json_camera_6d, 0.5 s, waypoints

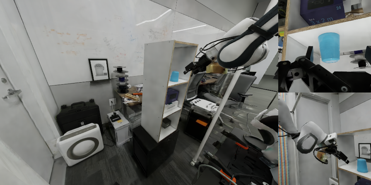R 360 -136 633, -24 39 89, -96 4 -28, 88. Camera 218, 3 -92 -40
{"arm": {"position": [0.360, -0.136, 0.633], "rotation": [0.147, 0.921, -0.360, -0.959, 0.043, -0.280], "gripper": 0.088}}

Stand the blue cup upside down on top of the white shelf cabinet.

{"arm": {"position": [0.356, -0.144, 0.682], "rotation": [0.187, 0.941, -0.281, -0.950, 0.101, -0.296], "gripper": 0.088}}
